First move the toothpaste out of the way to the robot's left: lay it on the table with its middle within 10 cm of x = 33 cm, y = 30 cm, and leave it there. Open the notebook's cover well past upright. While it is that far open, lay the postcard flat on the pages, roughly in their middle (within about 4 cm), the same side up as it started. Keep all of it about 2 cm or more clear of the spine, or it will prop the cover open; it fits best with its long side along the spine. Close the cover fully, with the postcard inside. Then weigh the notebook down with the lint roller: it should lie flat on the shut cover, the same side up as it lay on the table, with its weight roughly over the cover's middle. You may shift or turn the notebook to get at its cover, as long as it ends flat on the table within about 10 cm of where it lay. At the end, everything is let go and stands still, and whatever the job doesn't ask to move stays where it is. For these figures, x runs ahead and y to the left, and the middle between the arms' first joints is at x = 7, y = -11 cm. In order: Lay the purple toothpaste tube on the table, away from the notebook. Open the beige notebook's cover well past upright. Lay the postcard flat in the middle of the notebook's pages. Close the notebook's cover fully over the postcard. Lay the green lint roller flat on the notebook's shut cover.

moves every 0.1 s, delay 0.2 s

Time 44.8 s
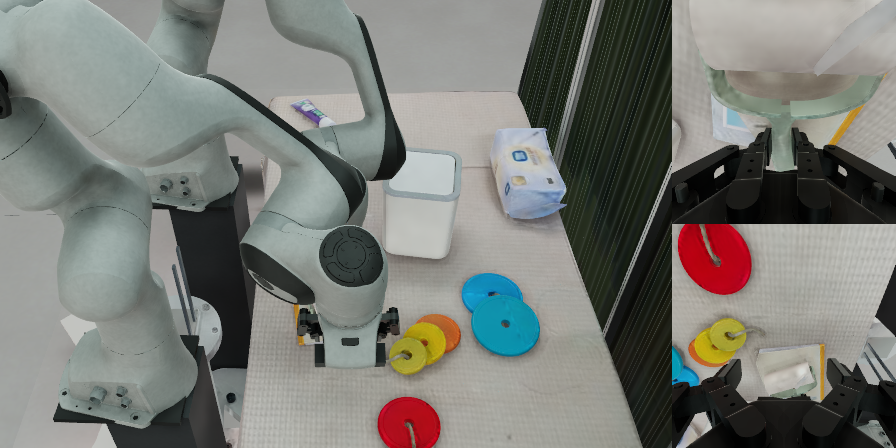C545 R500718411500593538400500500085e408587405 L490744472491592539408507462020e466599523

L499502499500501500530
L499500498499500500521
L499491499500500500512
L499483500
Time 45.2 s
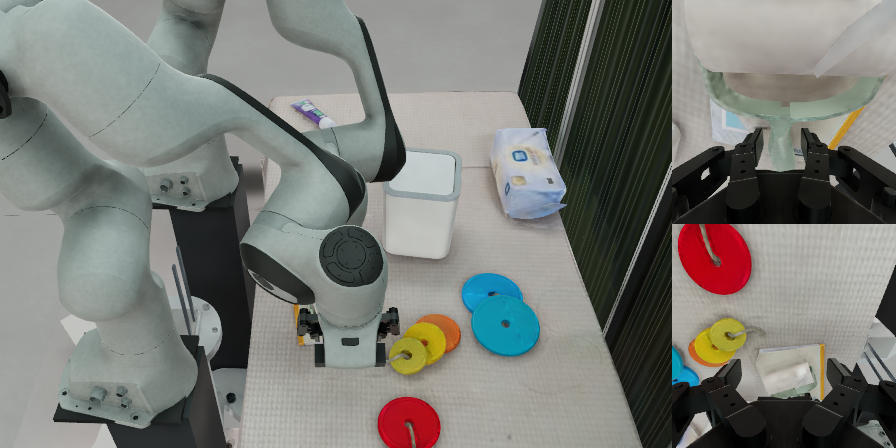C545 R500718411500593538400500500085e408587405 L491745472491592539408507462048e465599523

L499471503500500500535
L498466505500500500535
L496458509500500500532
L495452509500501500522
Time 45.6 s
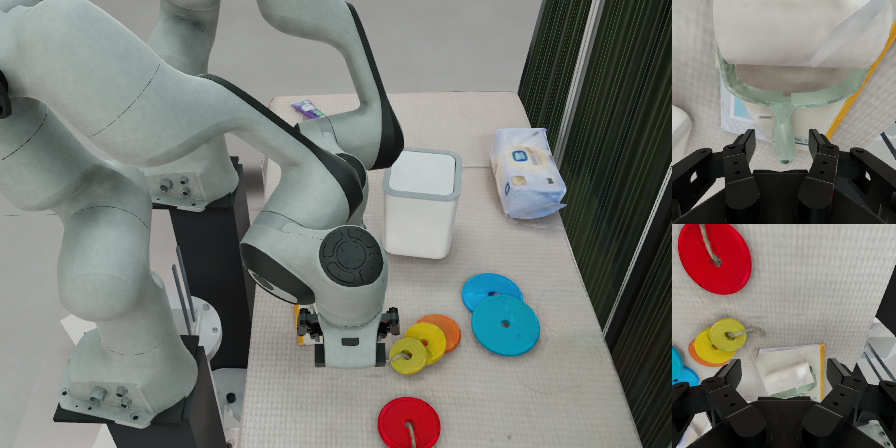C545 R500718411500593538400500500085e408587405 L491736472491592539408507462063e455594523

L496456508500501500513
L496465507
L497486504
L499497503
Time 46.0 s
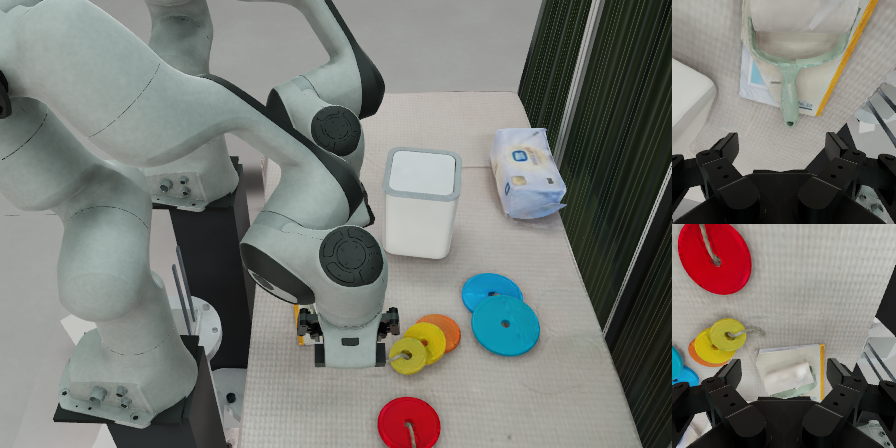C545 R500718411500593538400500500085e408587405 L490718475493592539408508463085e436588524

L499502501
hold
hold
hold
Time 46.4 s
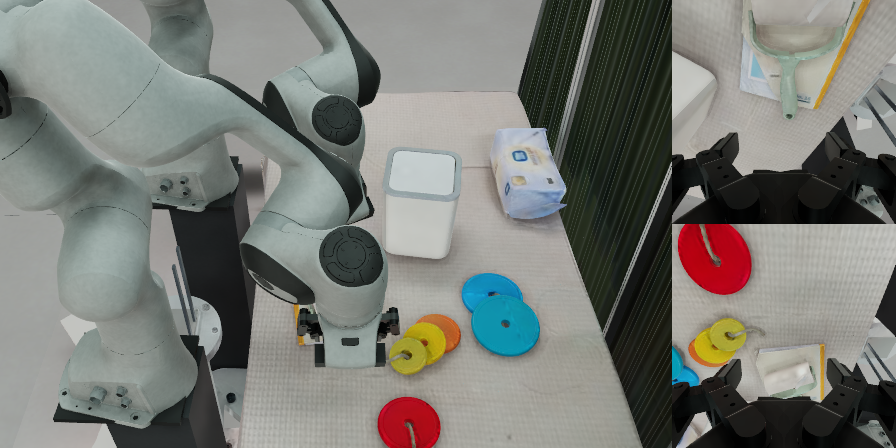C545 R500718411500593538400500500085e408587405 L490717475492592539408507462085e432588524

hold
hold
hold
hold
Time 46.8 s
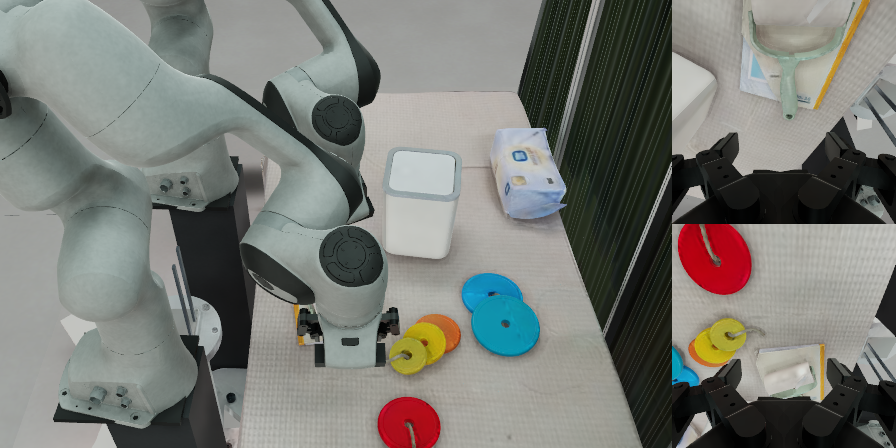C545 R500718411500593538400500500085e408587405 L490717475492592539408507462085e432588524

hold
hold
hold
hold
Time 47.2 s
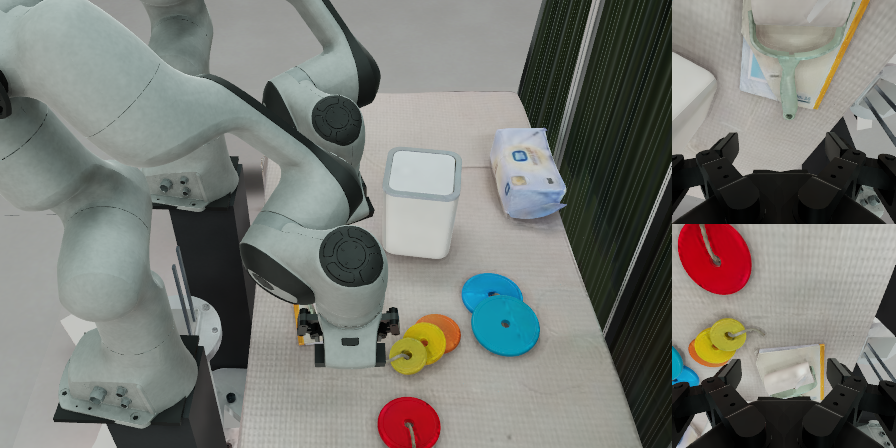C545 R500718411500593538400500500085e408587405 L490717475492592539408507463085e432588524

hold
hold
